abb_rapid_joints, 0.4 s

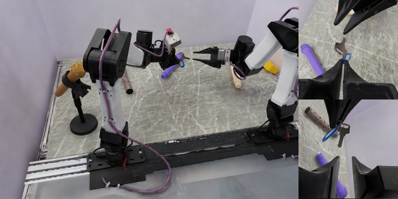R joints 12 99 32 74 -69 -57, 341 -85 181, 17 98 5, 42 -12 90, 24. L joints -28 91 50 24 48 30, 328 2 176, 21 -96 -19, -94 -15 -29, 5. Camera -489 273 687, 75 -13 -65, -18 -98 -1
T_ROB_R: MoveAbsJ [11.7,98.9,32.2,74.0,-68.7,-57.1], vmax, fine, tool0;
T_ROB_R: g_MoveTo 23.6;
T_ROB_L: MoveAbsJ [-27.8,91.1,49.7,23.8,48.0,30.3], vmax, fine, tool0;
T_ROB_L: g_MoveTo 5.2;

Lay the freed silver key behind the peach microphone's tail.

T_ROB_R: MoveAbsJ [15.8,98.0,29.7,75.5,-61.2,-46.5], vmax, fine, tool0;
T_ROB_R: g_MoveTo 24.0;
T_ROB_L: MoveAbsJ [-27.9,91.1,49.7,24.0,48.0,30.2], vmax, fine, tool0;
T_ROB_L: g_MoveTo 0.0;
